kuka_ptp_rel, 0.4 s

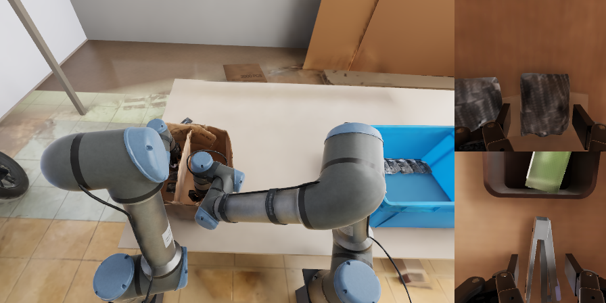R joints -22 -114 -108 -48 90 67, 330 125 24, 0 -1 -100, 1 -100 1, 48. L joints -78 -107 -121 -35 82 -76, 541 284 30, 15 -12 -98, 99 -5 16, 62. Camera -122 42 917, 65 0 -76, 3 -100 3

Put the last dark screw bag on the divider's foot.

R: PTP_REL {A1 -0.21, A2 2.49, A3 1.72, A4 -4.20, A5 0.01, A6 -0.21}
R: GRIP(47.9)
L: PTP_REL {A1 0.90, A2 3.65, A3 0.82, A4 -4.70, A5 -0.19, A6 0.87}
L: GRIP(62.4)
